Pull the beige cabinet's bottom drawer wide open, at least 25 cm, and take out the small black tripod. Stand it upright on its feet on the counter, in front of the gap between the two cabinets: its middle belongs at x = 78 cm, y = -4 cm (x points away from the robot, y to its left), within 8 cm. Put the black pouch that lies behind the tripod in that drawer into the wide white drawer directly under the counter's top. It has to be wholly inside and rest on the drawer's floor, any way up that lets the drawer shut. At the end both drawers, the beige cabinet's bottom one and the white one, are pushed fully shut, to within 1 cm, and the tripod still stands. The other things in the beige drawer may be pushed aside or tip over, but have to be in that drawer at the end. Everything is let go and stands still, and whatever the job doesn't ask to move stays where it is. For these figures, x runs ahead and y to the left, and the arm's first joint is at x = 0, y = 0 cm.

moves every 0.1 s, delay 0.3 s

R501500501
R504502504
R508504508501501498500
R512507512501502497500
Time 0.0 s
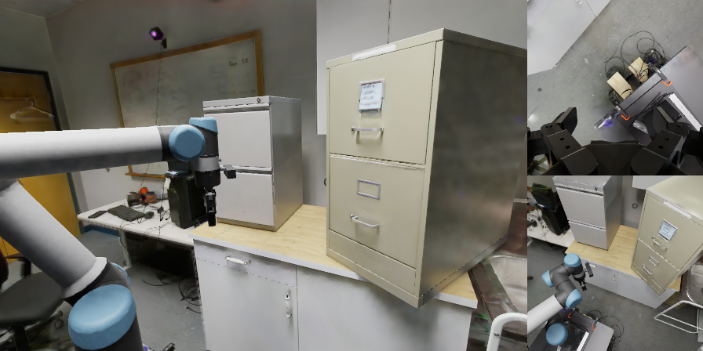C513 R456579432497600500527501404085

R516509516502503497500
R519513520502503497500
R522515525503504496500
R524517529503504495500
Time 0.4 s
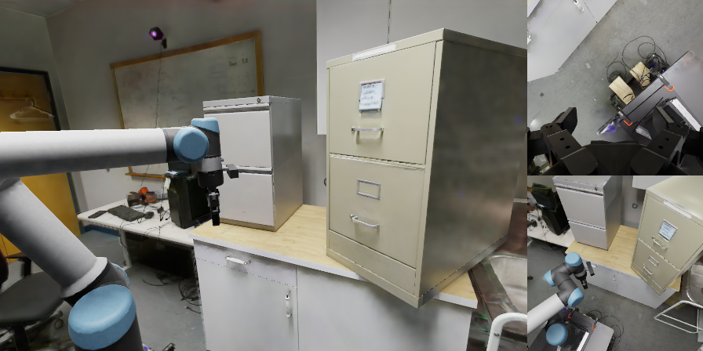C513 R461581437501600503525502403085

R526520532504505495500
R526523534504505495500
R526526537505506494500
R525528540506506494500
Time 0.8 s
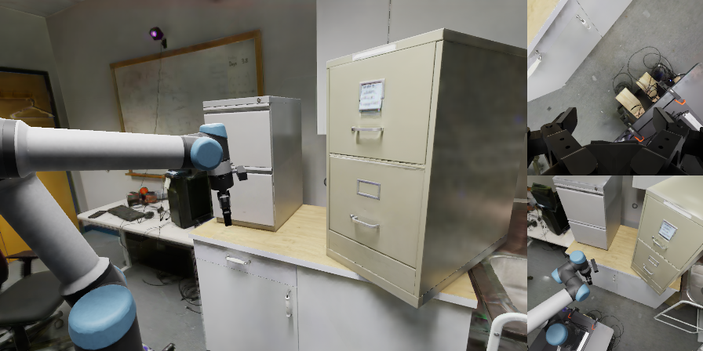C513 R470586448508599508520506402085

R525530542507507494500
R523532544507507494500
R520535545508507494500
R516537545509507495500
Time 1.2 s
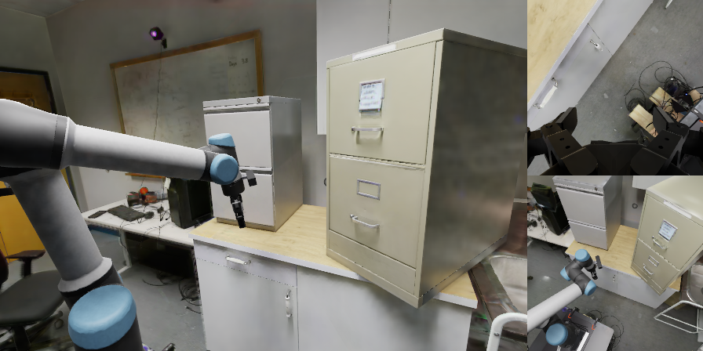C513 R480595463517597515512513402085

R513539545510507495500
R509540545510507495500
R505541544511507495500
R501541542511507496500
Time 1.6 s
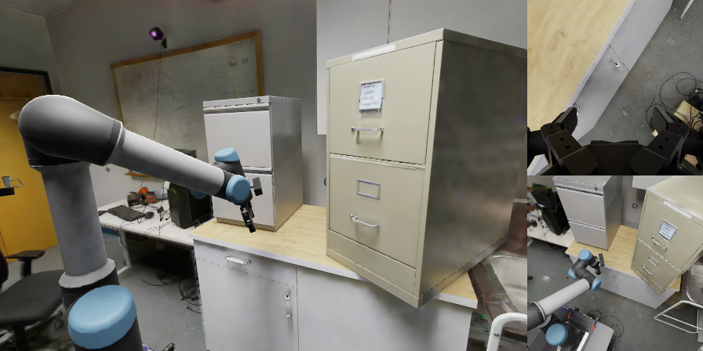C513 R486607481527593526505525403085

R497542540512507497500
R493542538512507498500
R489542535513507498500
R485541531513506498500
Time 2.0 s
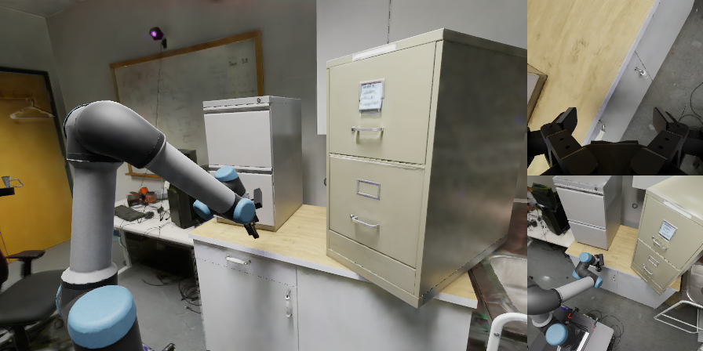C513 R487621497534586537498540408085

R481541527514506499500
R478539523514505500500
R475538519514505500500
R473536515513504501500
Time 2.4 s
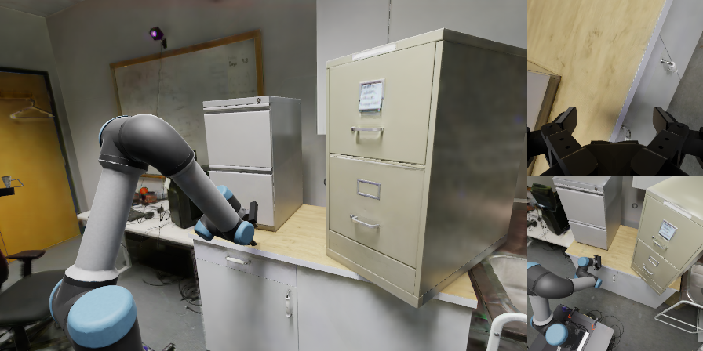C513 R482634509540577549492556418085

R472534512513504501500
R471531508513504502500
R470530505513504502500
R470528501512503503500
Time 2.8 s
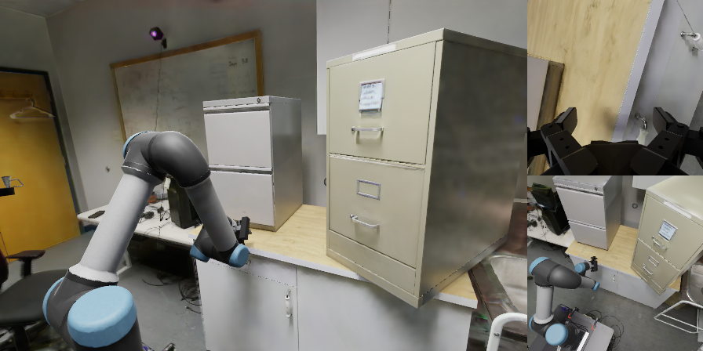C513 R475645515542569559488569428085

R471525499511502503500
R471522496510502503500
R472520495510502503500
R474519493509501502500
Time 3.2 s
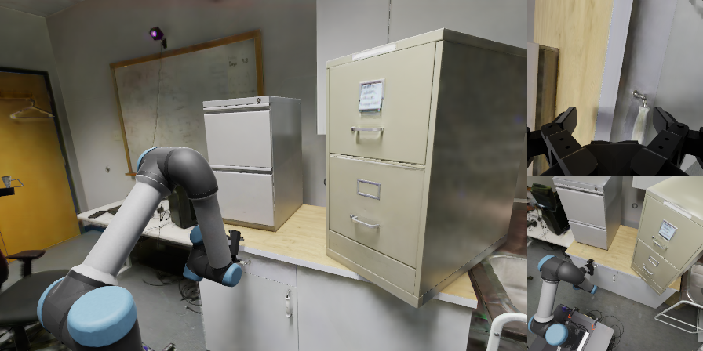C513 R464653516543559568484580442085

R477516492508501502500
R480514492506501502500
R483511493505501503500
R486510493504500502500
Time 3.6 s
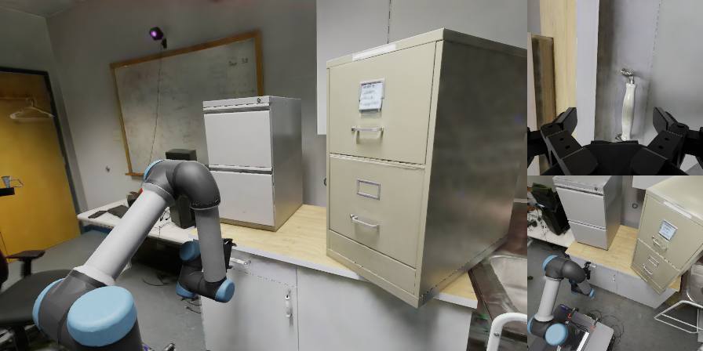C513 R455659515543550575480586454085

R489508494503500502500
R492506495
R496504497
R498503498
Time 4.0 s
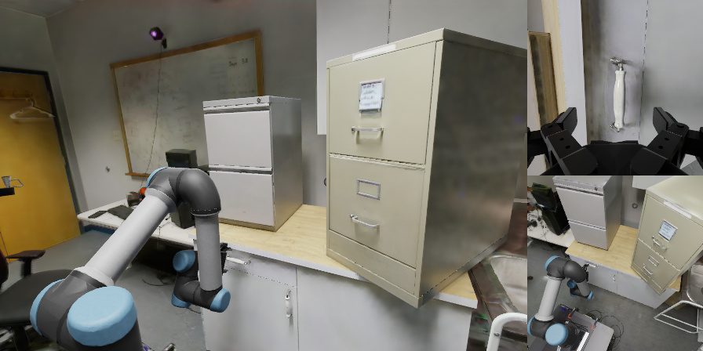C513 R450662513542547578478588459085

R498503498
R498503498
R499503498
R499502499
R499502499
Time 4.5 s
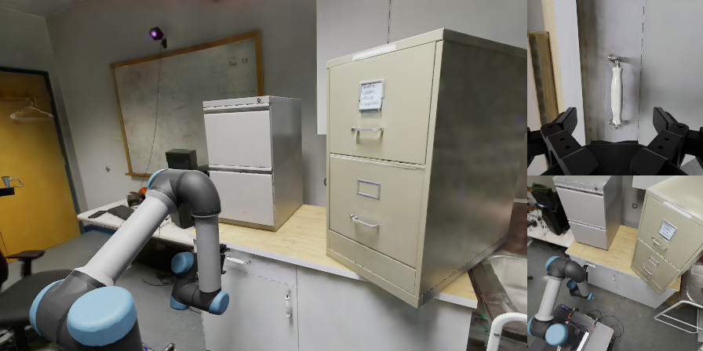C513 R450662513542547578478588459085

hold
hold
hold
hold
R503503505500500500460
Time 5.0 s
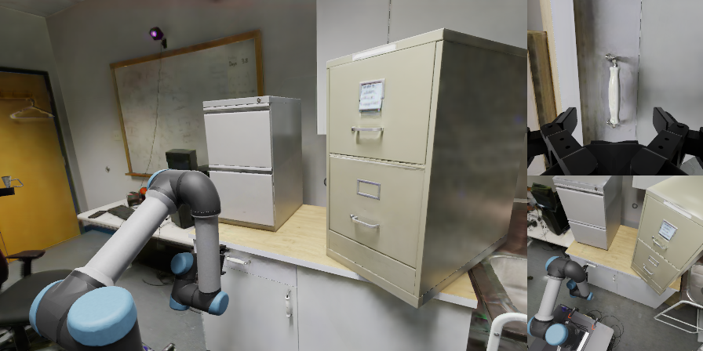C513 R449663512542547578477588459085

R505506509500500500460
R506508513500500500460
R506507513500500500465
R507507514500500500481
R507507514500500500490
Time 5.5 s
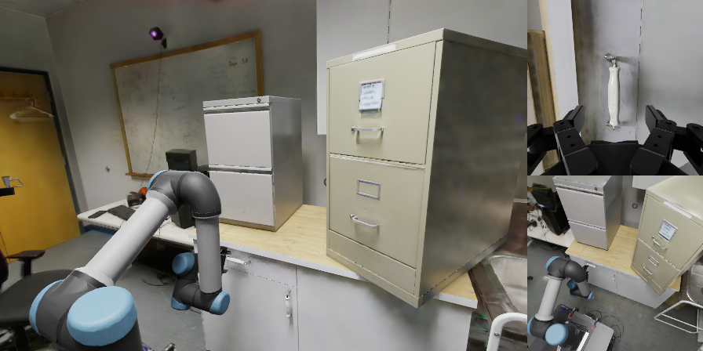C513 R451664515542547577477588458053

R507508514
R507507514
R504505509
R505505509
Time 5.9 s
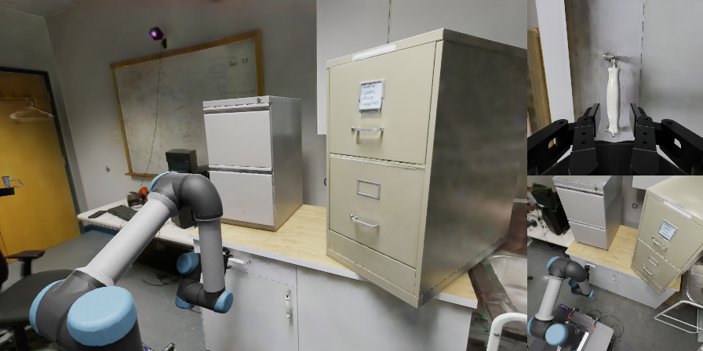C513 R453667520542548577477588458034

R506506510
R508507514
R506506511
R505504508501500500483
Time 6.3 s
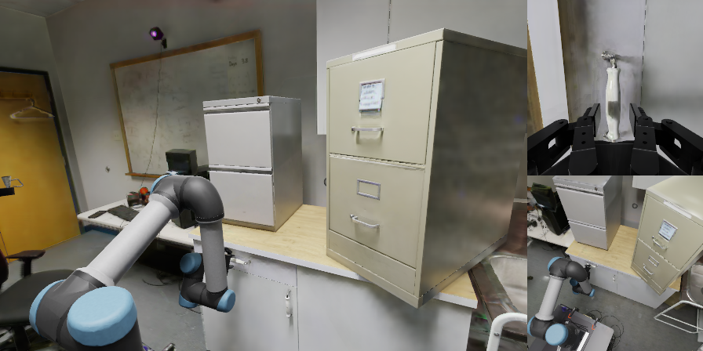C513 R455669523542548577477588458034

R504503506501500500483
R503502505500500500481
R502501504
R502500502
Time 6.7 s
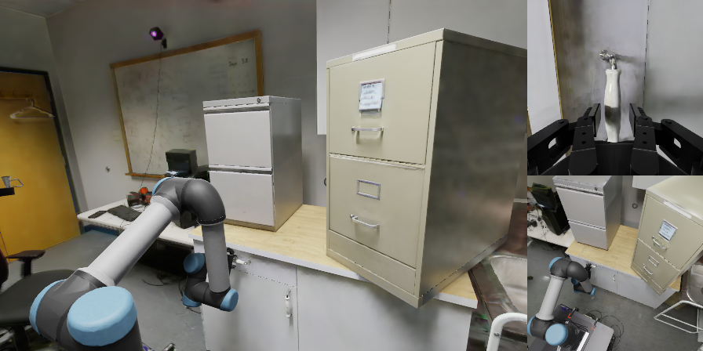C513 R456671526542547578477588459018

R502500502
hold
R501500501
R500500500
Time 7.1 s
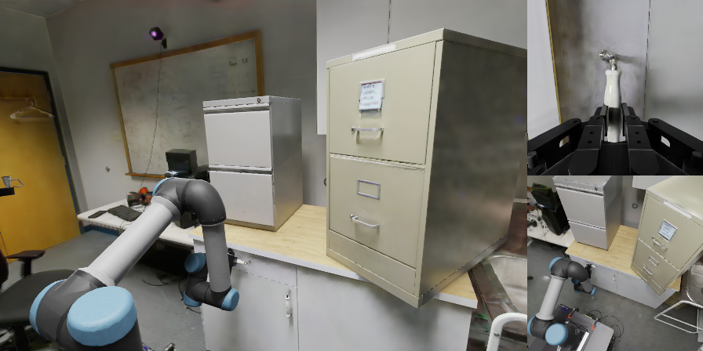C513 R457672527542548577477588458014

hold
R500500500500500500495
R499500499500500500495
R499500499500500500494
R499500498
R499500498500500500488
R499500497500500500488
R498500496500500500488
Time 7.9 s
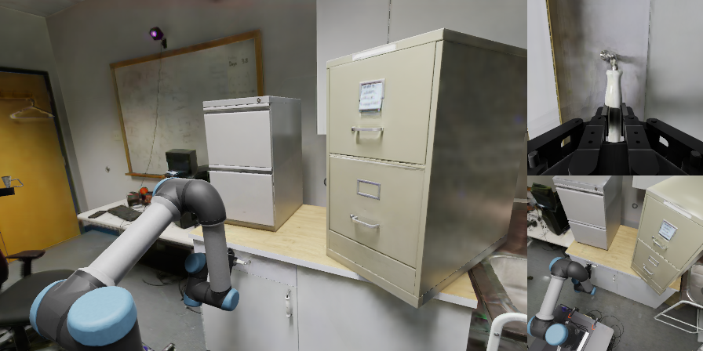C513 R457672527542547577477588459011

R497500494
R494500490
R492500487
R491500484
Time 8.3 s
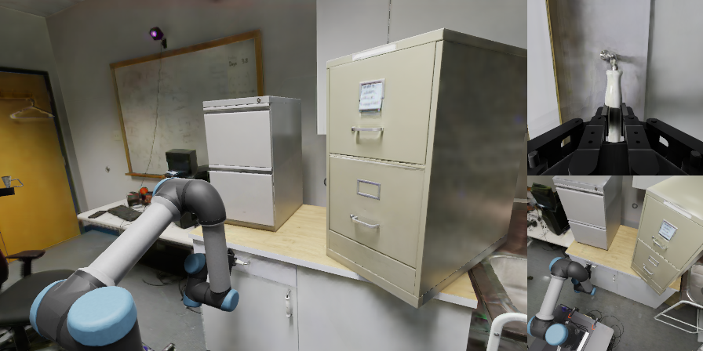C513 R456672526542547578477588459011

R491500484
R491500484
R492500485
R492500485
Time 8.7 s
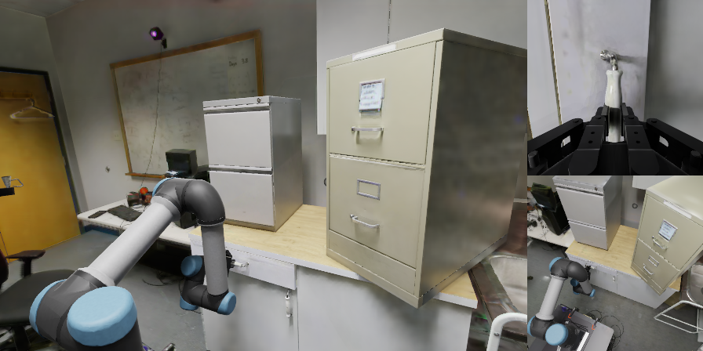C513 R453672521542547578477588459011

R492500485
R491500484
R491500484
R494500488
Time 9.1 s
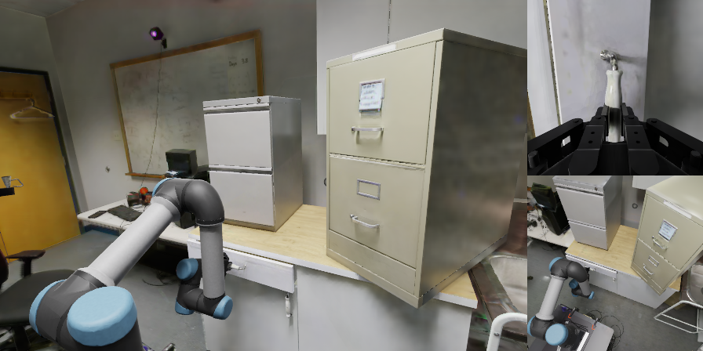C513 R450672516542547578477588459011

R494500489
R493500488
R492500484
R492500484
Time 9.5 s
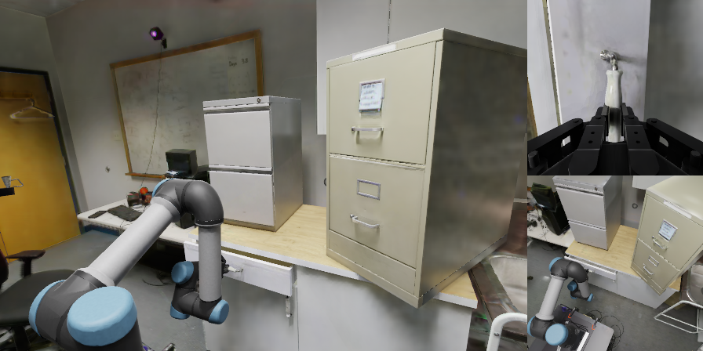C513 R448672511542547578477588459011

R491500484
R492500484
R492500484
R492500484
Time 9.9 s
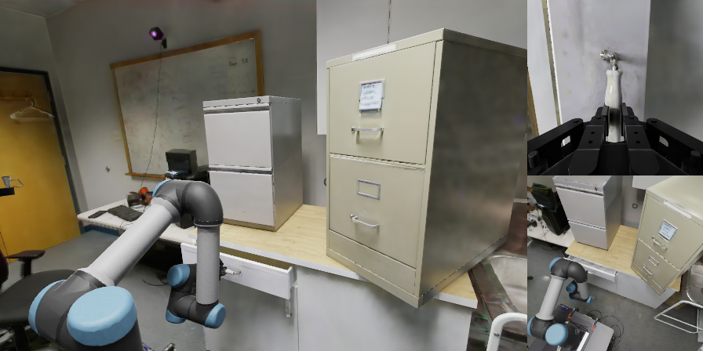C513 R445672507542547578477588459011

R494500489
R494500488
R494500487
R492500484
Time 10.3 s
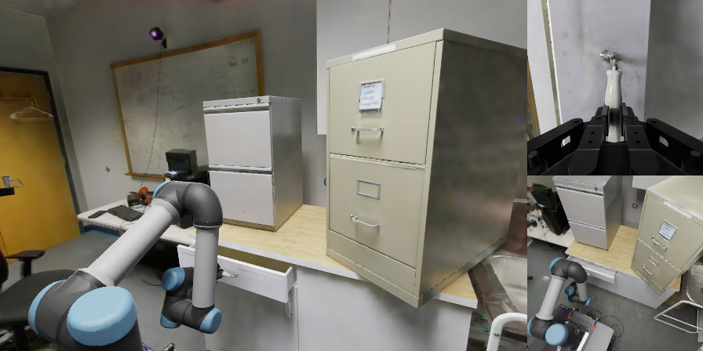C513 R443672502542547578477588459011

R492500484
R492500484
R492500484
R492500484
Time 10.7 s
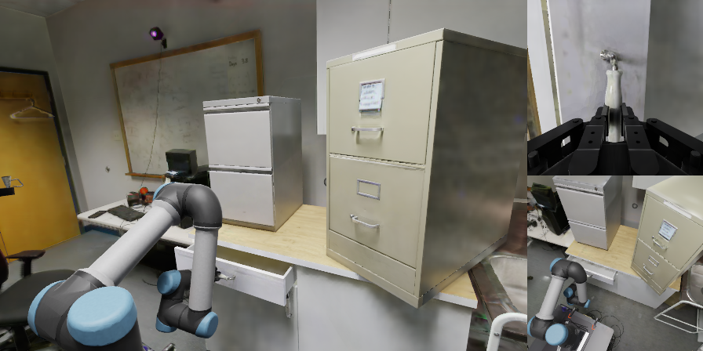C513 R440672497542547578477588459011

R492500484
R494500488
R494500488
R494500487
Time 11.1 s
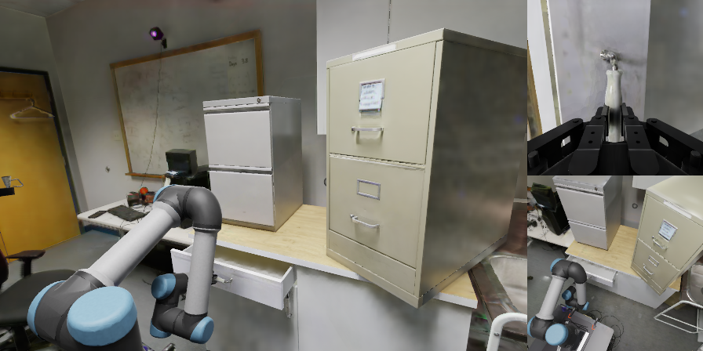C513 R437672492542547578477588459011

R492500484
R492500484
R492500484
R492500484
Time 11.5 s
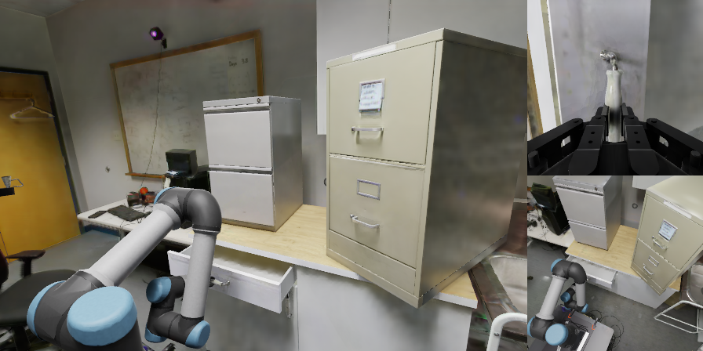C513 R435672487542547578477588459011

R492500484
R492500483
R494500488
R495500490
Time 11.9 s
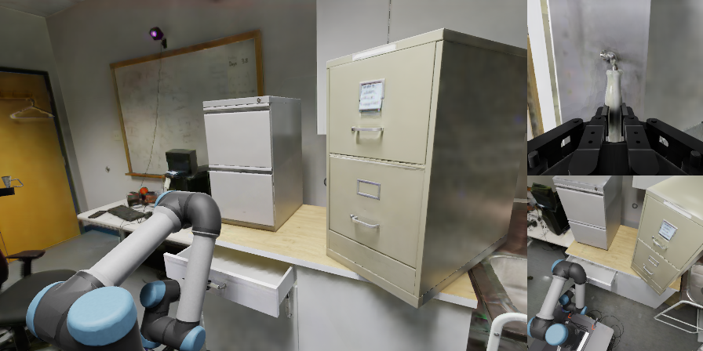C513 R432672483542547578477588459011

R496500491
R496500491
R498500494
R499499496500501500518
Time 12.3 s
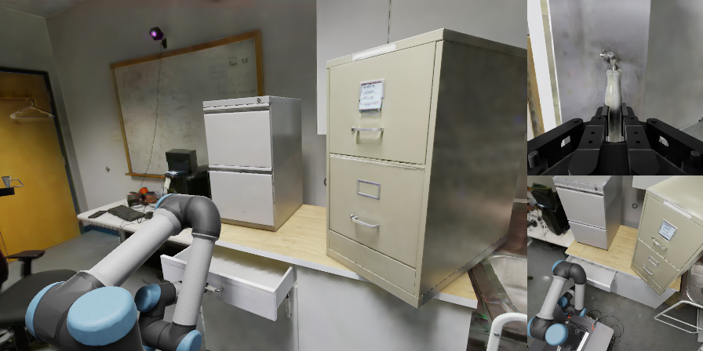C513 R430672479542547578477588459011

R499499497500501500518
R496493490500500500518
R492488483500500499510
R490475481497500501500
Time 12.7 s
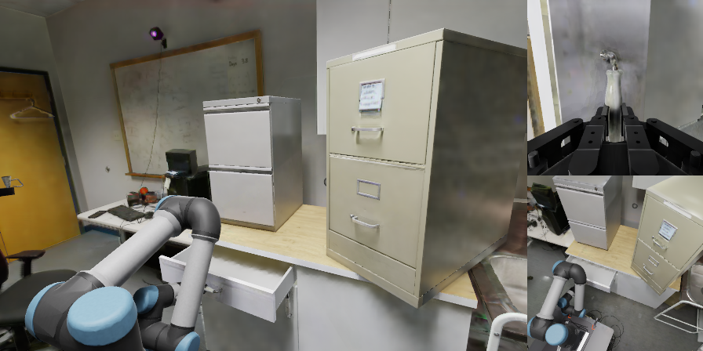C513 R430671478542547578477588459025

R491468485495500502500
R494453491492500505500
R496447494491500505500
R498440497490500506500
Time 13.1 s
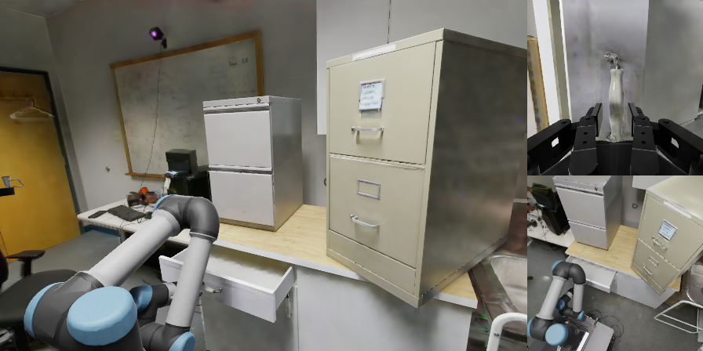C513 R427664472541550576476587456030

R498440497490500506500
R499460498494500504500
R499481499
hold
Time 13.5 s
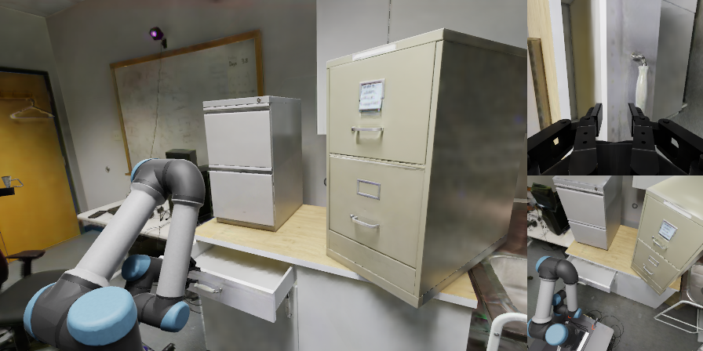C513 R426643470537564568470577444030

hold
hold
hold
hold
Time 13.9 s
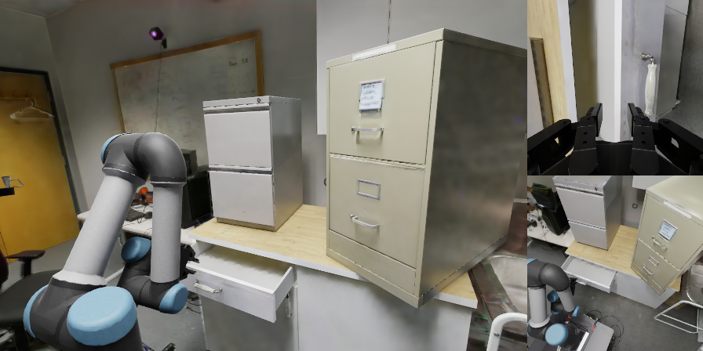C513 R426641470536564567469577443030

R503499503
R513501510500500501500
R528503520500500503500
R545504529501500504500
R563502535502501504500
R581498537503501504500
R599491533504501505500
R615483524506500505500
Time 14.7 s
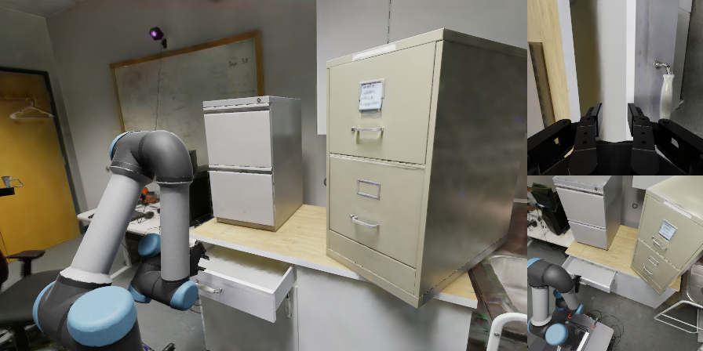C513 R444642482534565568465576444030

R628473511508501504500
R637464495510501502500
R641454476511502500500
R638447457512502498500
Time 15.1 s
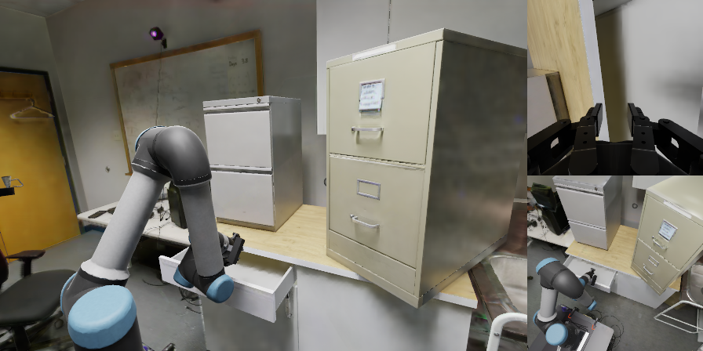C513 R486636490530562573460577451030

R631440441512503497500
R619437430512503496500
R602437423511503495500
R584441423510503494500
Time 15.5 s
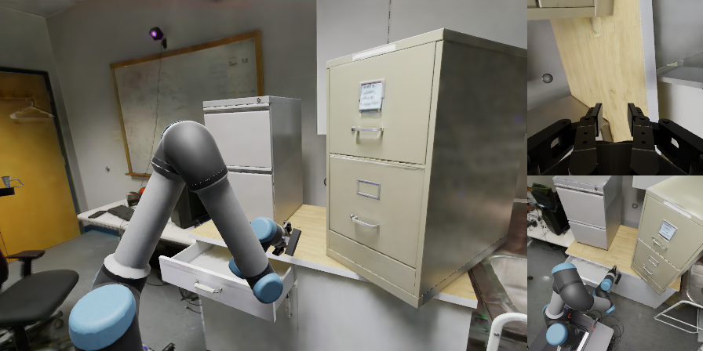C513 R530620478532552579460583462030

R564448430508503495500
R546459444506502496500
R527473465503501497500
R512487484
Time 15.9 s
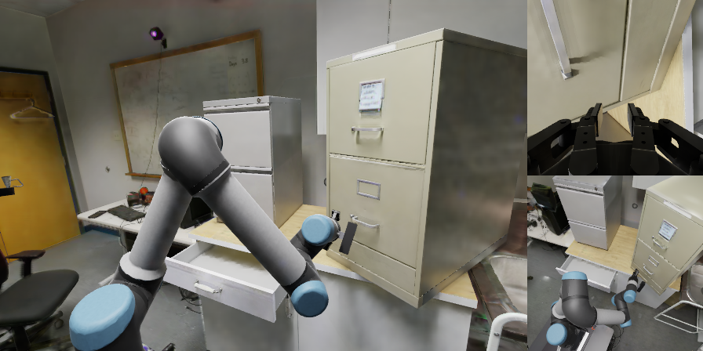C513 R565597449539538584464590476030

R503495496
R500497499
R500498500
R500498500
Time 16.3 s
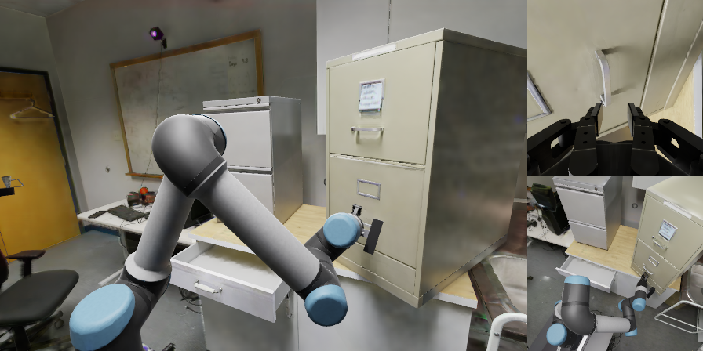C513 R570593443540536585465591478030

hold
hold
R506500501
R512500503500501500500
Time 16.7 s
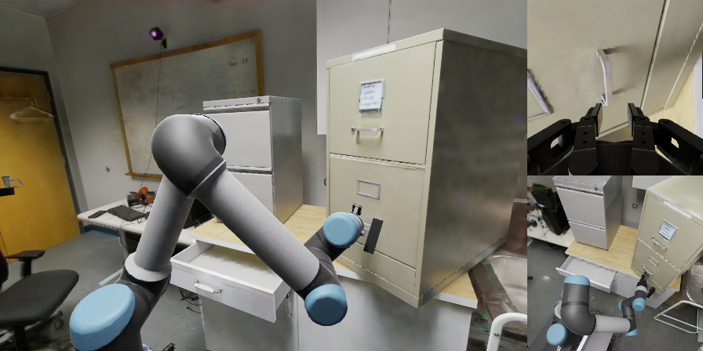C513 R570592443540535585465591478030

R517501504
R516502505500502500500
R512503504
R508505508
R506507512
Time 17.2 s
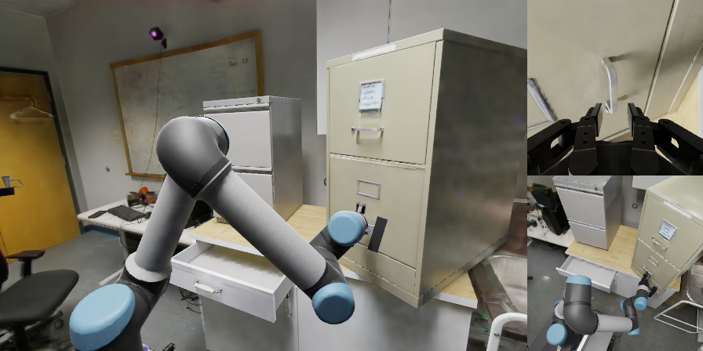C513 R575592443541535584466591479030

R507509515
R506508512
R505507509500500501487
R503505507500500501487
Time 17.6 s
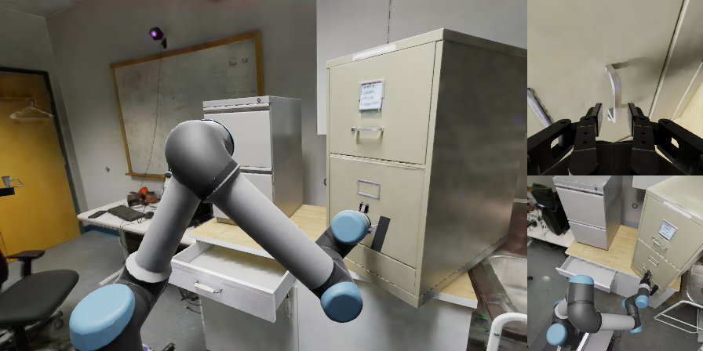C513 R577593447542535584466592479030

R502505505500500501486
R501504504
R501503503
R501503503
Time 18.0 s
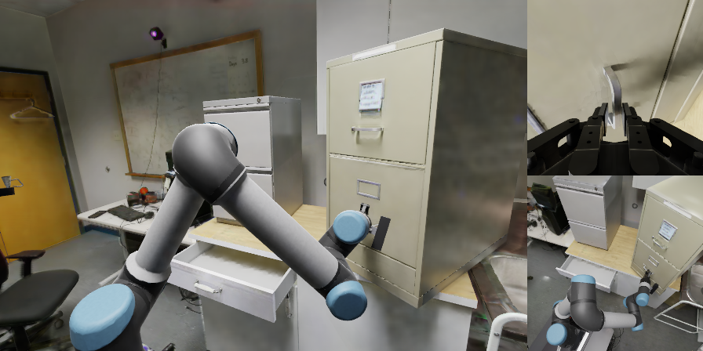C513 R579594449542535584465591479017

R501502503
R500502502
R499502502
R499502501
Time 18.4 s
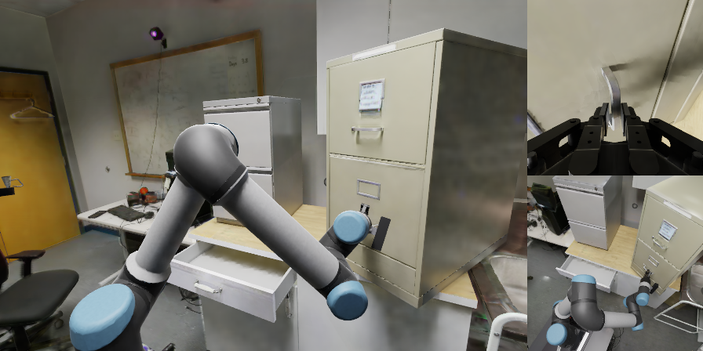C513 R579594450542535584465591479015

R499502501500500500494
R499502500500500500494
R498502500500500500493
R496502498
R497502499500500500489
R497501498500500500489
R496501498500500500489
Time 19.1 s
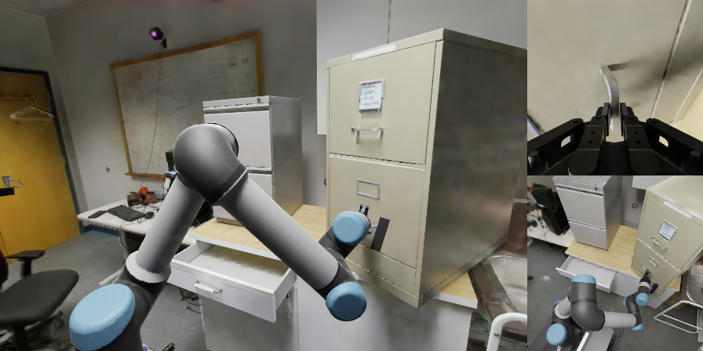C513 R578595449542535584465591479011

R494502497
R490501494
R487501493
R484501491
